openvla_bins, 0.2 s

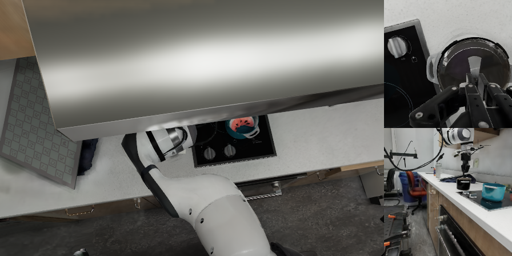R -83 21 1025, 0 31 95, -100 -7 3, 12. Camera 1084, -1 -31 -95

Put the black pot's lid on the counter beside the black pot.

128 126 123 128 128 128 1
